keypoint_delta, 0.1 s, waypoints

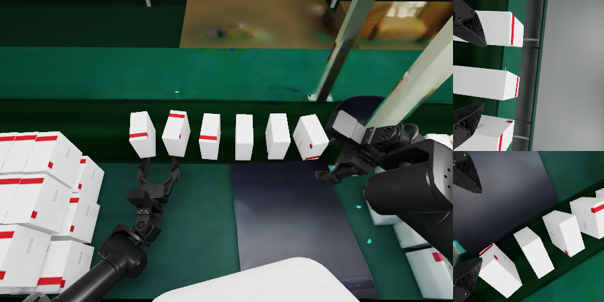R 272 606 324, -24 89 39, 47 -25 85, 92. L -228 745 404, 4 2 100, 100 -8 -3, 83. Camera 856, 0 87 50, 100 0 0

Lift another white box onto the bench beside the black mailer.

R398535532589522485498495503 L498501500505502500496502500
